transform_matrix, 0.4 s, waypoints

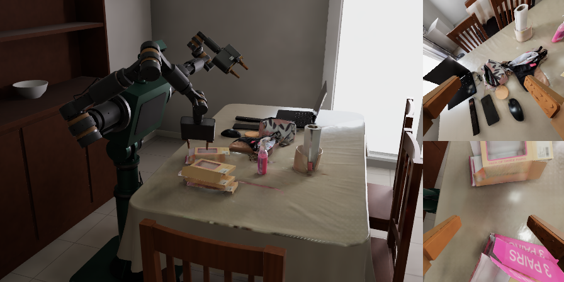R 286 17 128, -16 38 -91, 96 26 -6, 72. L 339 502 369, 78 2 -62, -30 -87 -40, 72. Camera 961 -1679 819, -32 88 -34, 94 34 0
right matrix: -0.215 0.964 -0.155 0.286 0.888 0.259 0.380 0.017 0.407 -0.056 -0.912 0.128; gripper: 0.072
left matrix: 0.546 -0.297 0.783 0.339 -0.495 -0.869 0.016 0.502 0.676 -0.396 -0.622 0.369; gripper: 0.072

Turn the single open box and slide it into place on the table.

right matrix: -0.280 0.944 -0.177 0.281 0.812 0.331 0.481 0.117 0.513 -0.009 -0.859 0.084
left matrix: 0.547 -0.296 0.783 0.339 -0.493 -0.870 0.016 0.503 0.676 -0.395 -0.622 0.370
